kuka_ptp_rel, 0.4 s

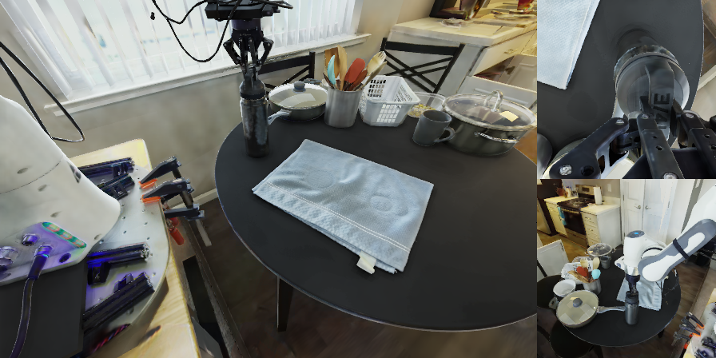R joints 0 7 22 -134 -3 142 -24, 481 196 268, 2 1 -100, -75 66 0, 20. Camera 214 -398 478, 33 64 -69, 87 -49 -4

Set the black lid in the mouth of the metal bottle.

PTP_REL {A1 0.01, A2 0.03, A3 0.01, A4 0.16, A5 0.15, A6 -0.34, A7 -0.05}
GRIP(59.5)
